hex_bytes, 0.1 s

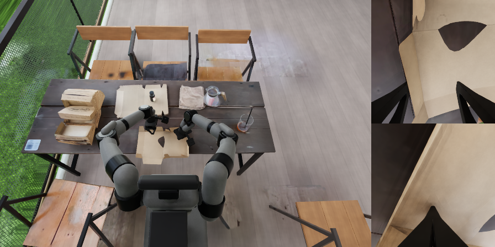R -8 1195 539, -15 99 -6, -83 -16 -53, 0. L -188 1163 578, 5 96 -29, -4 -29 -96, 60. Camera 1210, 2 88 47, 100 -2 0

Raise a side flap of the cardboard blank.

8047FA7FF800800800FFF8077BA8188B5807805AF0
